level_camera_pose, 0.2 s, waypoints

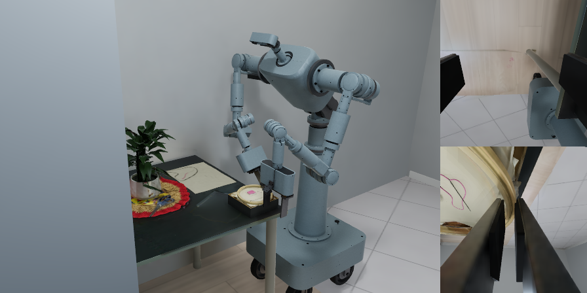R 204 794 1659, 42 82 -39, 68 0 73, 8. L 209 750 1365, 0 100 3, -56 -2 83, 88. Camera 873, 0 34 94, 100 0 0
R551698665542582461568500573008 L552687591500600503444498583088

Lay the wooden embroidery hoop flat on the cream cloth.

R551695665542582461568500573000 L552687591500600503444498583087
